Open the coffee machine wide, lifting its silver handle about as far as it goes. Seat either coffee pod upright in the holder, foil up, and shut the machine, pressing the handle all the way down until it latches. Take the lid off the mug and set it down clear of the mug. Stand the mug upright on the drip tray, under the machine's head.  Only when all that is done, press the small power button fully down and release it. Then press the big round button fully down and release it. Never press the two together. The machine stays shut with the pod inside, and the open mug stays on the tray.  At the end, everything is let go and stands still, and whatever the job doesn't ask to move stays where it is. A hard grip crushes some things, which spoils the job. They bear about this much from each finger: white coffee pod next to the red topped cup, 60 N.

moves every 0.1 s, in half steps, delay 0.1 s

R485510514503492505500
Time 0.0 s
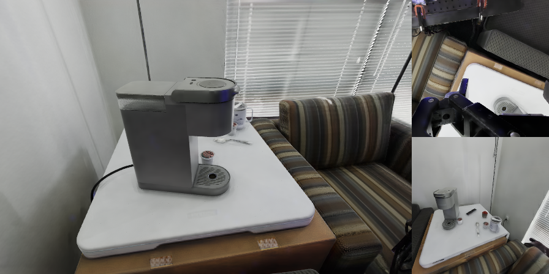C531 R576481320498598482415489448089e662424248

R472518528507486511500
R452530546511476518500
R440540555513470524500
R447536549510474522500
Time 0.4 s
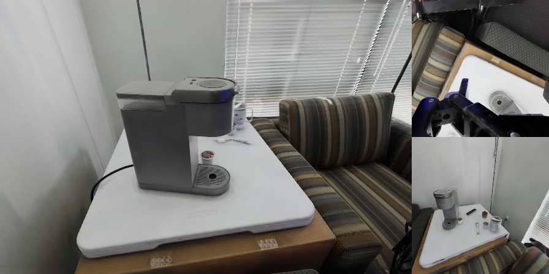C531 R572484325493599487421487440089e661423250

R445538550510472522500
R439536551513470526500
R443530544510474522500
R442532547511472524500
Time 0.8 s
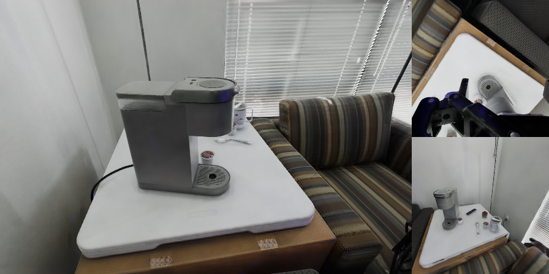C531 R564490334485599492431484429089e660421254

R437534550511470526500
R444530546511472524500
R441534549511472524500
R435534552513470526500
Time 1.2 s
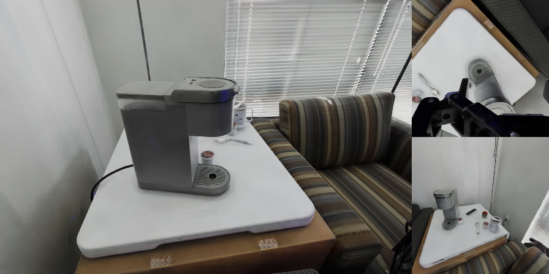C531 R556495341475597495443481420089e657420259

R442530547513472524500
R441532549513472524500
R436534554513470526500
R443528548512472522500
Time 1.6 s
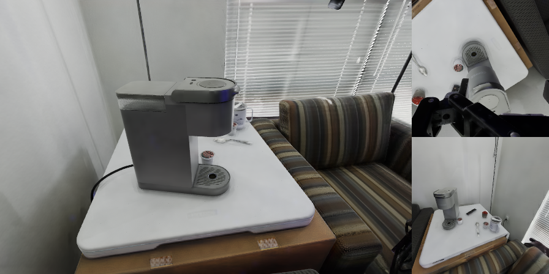C531 R548500348465594497458481411089e653419265

R440532553513472524500
R435532559515470525500
R440526553513474524500
R442524555512474522500
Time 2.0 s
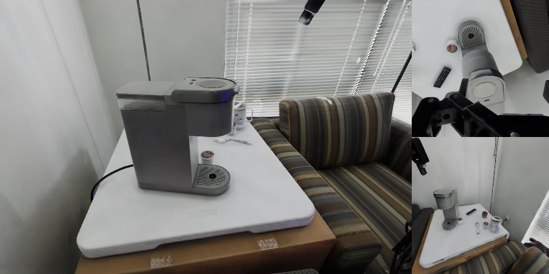C531 R541506355455589496472482406089e648418271

R444520552513476519500
R446514552513478517500
R450512546512482515500
R460506538509486512500
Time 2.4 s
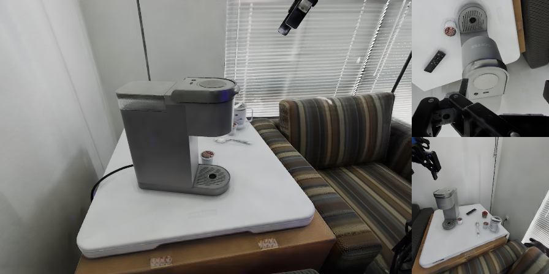C531 R535510360449586495484485402089e642418277

R465504532509488510500
R468500529507490511500
R470498529507492511500
R472500528507492511500
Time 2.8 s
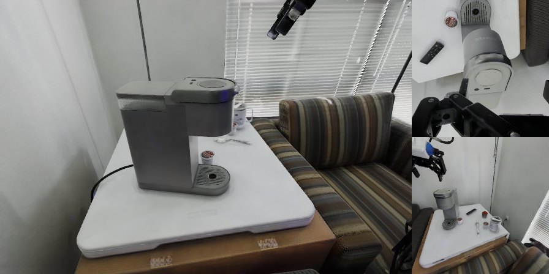C531 R532512363446584494490486401089e638418280

R474500526506492509500
R474500526506494509500
R475500523506494509500
R478496520506496507500
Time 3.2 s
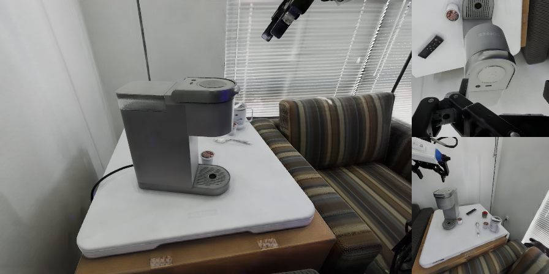C531 R530513365444582493494487401089e635419282

R484494517505498505500
R485492514505498505500
R487490512505498505500
R489492511
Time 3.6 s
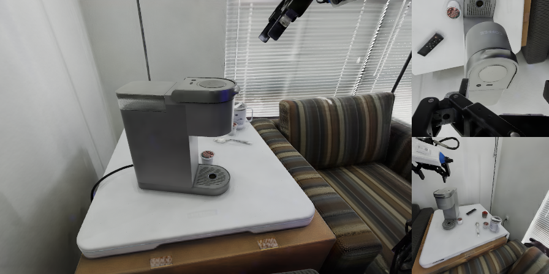C531 R529513366443582493495488401089e634419282

R490494511
R494496508
R497500505
hold
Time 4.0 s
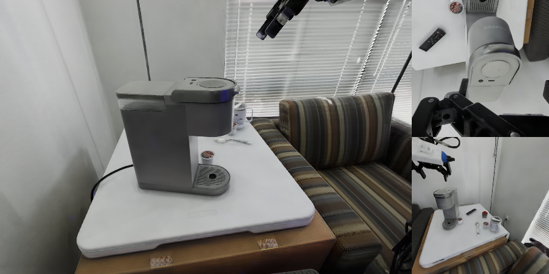C531 R528512367442581494496490401089e634419283

hold
hold
hold
hold
R500520492498500507483
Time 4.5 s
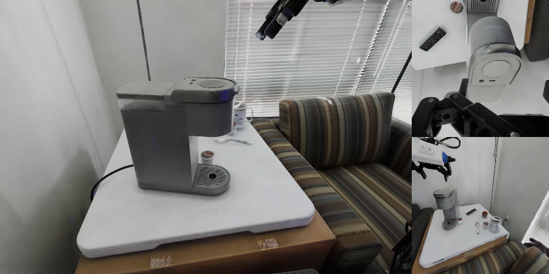C531 R528513367442581494496490401089e633419283

R498542486496498516483
R501572479496494524460
R506594476495492526463
R508596475497492526471
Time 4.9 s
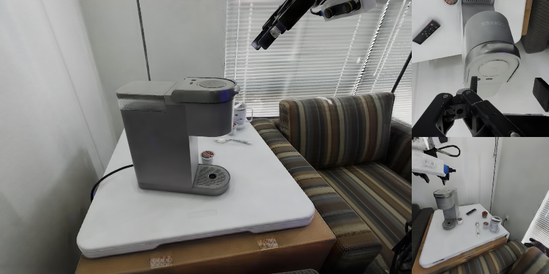C531 R526519365433573491499487401060e630420285

R507596473495492528460
R502588468494490531461
R500578471493490529470
R492564479496492522469
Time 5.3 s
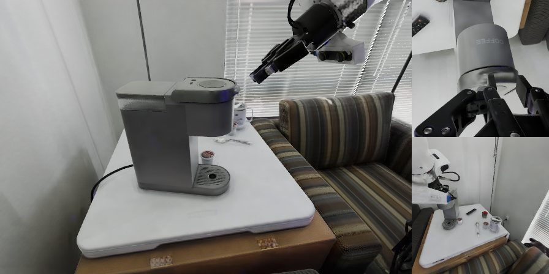C531 R526534362423563488504486401022e624422289

R486550485496494518478
R480536487496494516488
R481520491497494511500
R478510496496496509500
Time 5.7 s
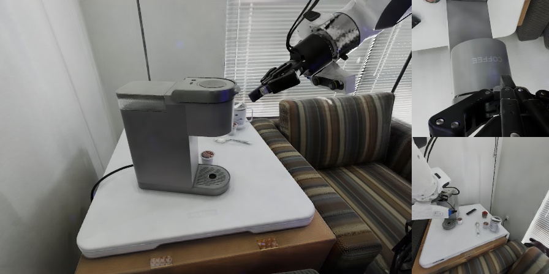C531 R525542360420558486506485401000e618424293

R477502500498496507500
R475500498497496505500
R475500498497496505500
R476502496497498505500
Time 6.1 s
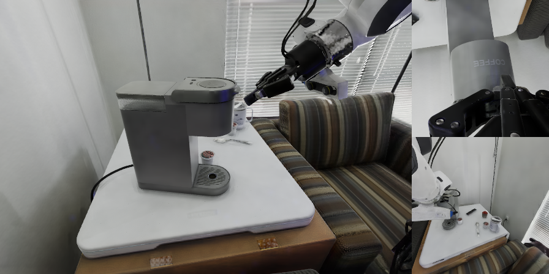C531 R522543361419557486507486401000e615426294

R476504496497498503500
R480504495497498503500
R484502496
R489500497
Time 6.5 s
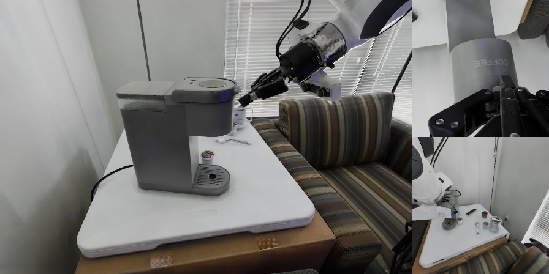C531 R519545361419557486507486401000e614427295

R493496496
R494496493
R494494493
R496494493
R497494495
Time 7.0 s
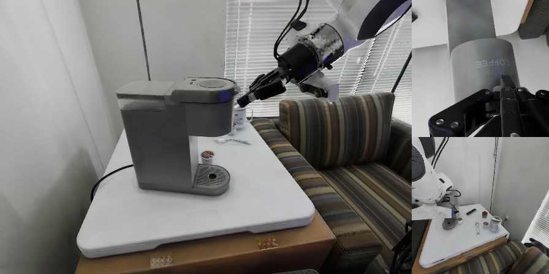C531 R519545361419557486507486401000e613427295

R499496496
hold
hold
hold
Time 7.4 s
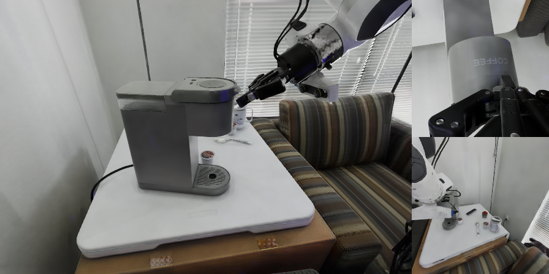C531 R518544361418555485508485401000e613427295

R498486499
R496474499
R494462500
R495454497
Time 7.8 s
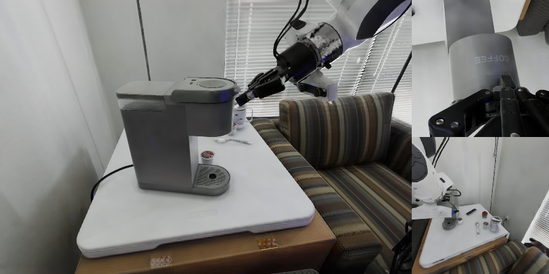C531 R518543361418555485508485401000e613427295

R493448496497500497500
R489444497498500492500
R485440498498500484500
R483436498498500476500
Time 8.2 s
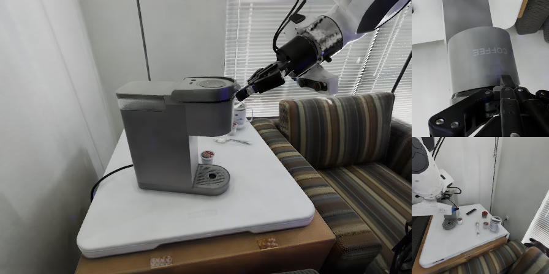C531 R517539362419556483508483402000e615426294

R487440497499502465500
R493446496499504459500
R489446497503508456500
R487446499505510455500
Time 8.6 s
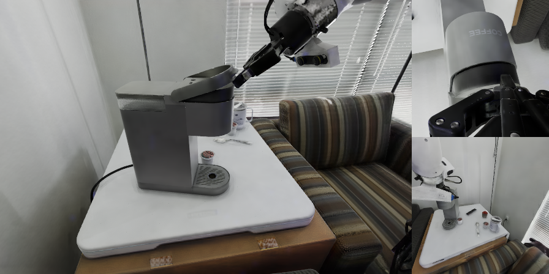C531 R516532362431570482506480402000e617424291

R481446499507510457500
R477446500507510457500
R470444504508510459500
R462444506508512459500
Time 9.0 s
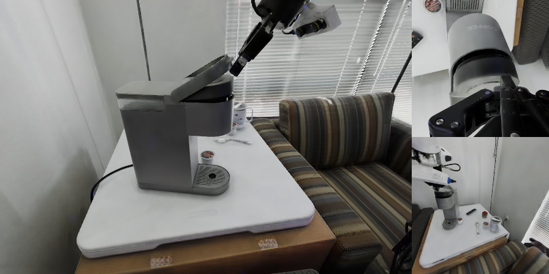C531 R514526362448584485498482402000e618423289

R454444506506510467500
R446446508505508474500
R447452512506506482500
R448458516505504486500
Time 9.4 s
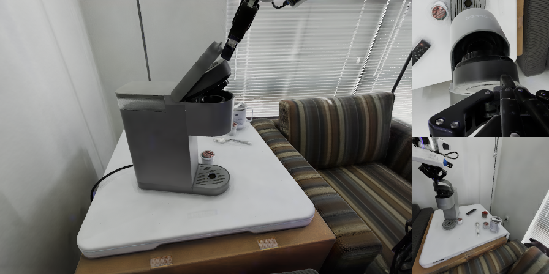C531 R508518361459591488493484402000e616424288

R455460516504502491500
R459460515504502493500
R469472515505502495500
R478480512505504497500
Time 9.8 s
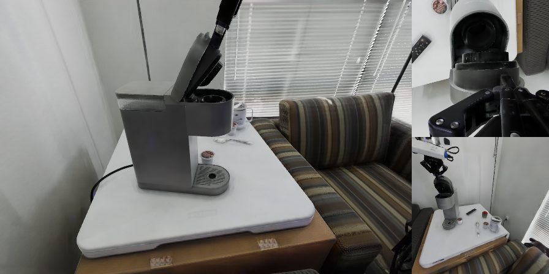C531 R503513362461591488493484402000e613425289

R488490509505504497500
R491492506505504495500
R493494506505502495500
R493494506505502495500
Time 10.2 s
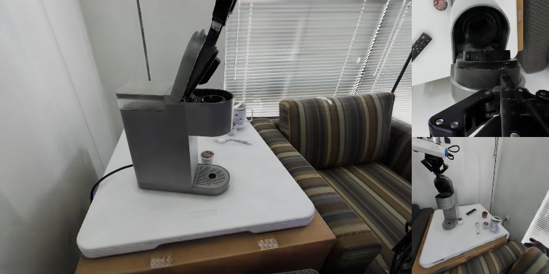C531 R502512363462592488492484402000e612426289

R495494505
R497496505
hold
hold
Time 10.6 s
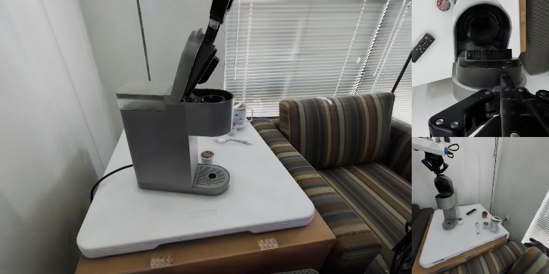C531 R501511363463592490492486401000e611426289

hold
hold
hold
hold
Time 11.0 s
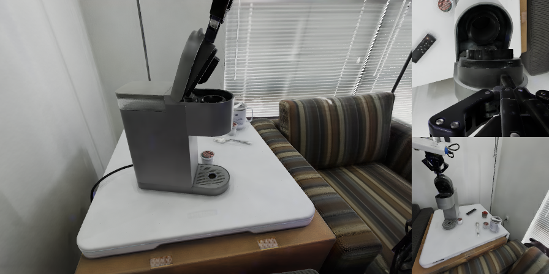C531 R501511364463593490491486401000e612426289

hold
R515490496501500502500
R532480496503502503500
R559476495511504511500
R583476492520506520500
R596494489523504525500
R603510483523498525500
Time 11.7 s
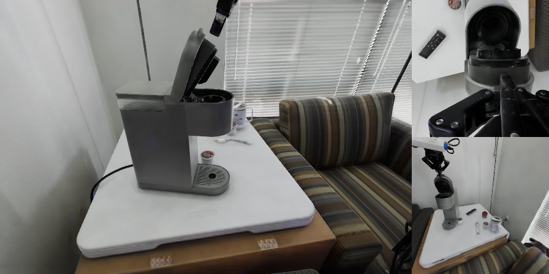C531 R507508367457591499488493401000e618423287

R592540490516486521500
R577562500507478519500
R552556503504482514500
R540564516503480512500
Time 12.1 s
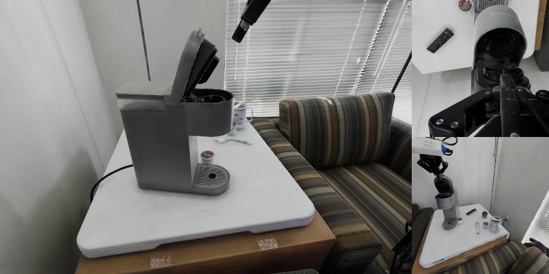C531 R518514368451587500495497400000e625421285

R531570525503478510500
R530584533501474510500
R524570527500480506500
R521570532500478506500
